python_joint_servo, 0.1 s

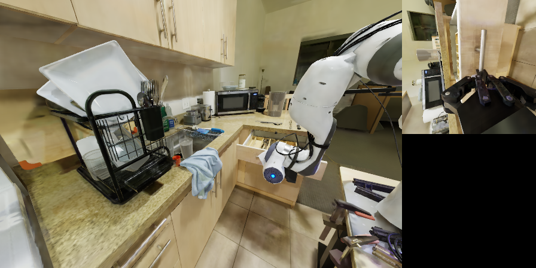R joints 40 42 -27 -134 -72 126 78, 443 -139 -94, 14 -93 -34, -5 34 -94, 11. Camera 327 672 382, 63 -69 -36, -75 -66 -5
arm.servo_j([0.695, 0.733, -0.468, -2.337, -1.262, 2.191, 1.367])
arm.gripper.move(0.011)

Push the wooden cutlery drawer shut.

arm.servo_j([0.680, 0.741, -0.486, -2.331, -1.286, 2.210, 1.367])
arm.gripper.move(0.000)
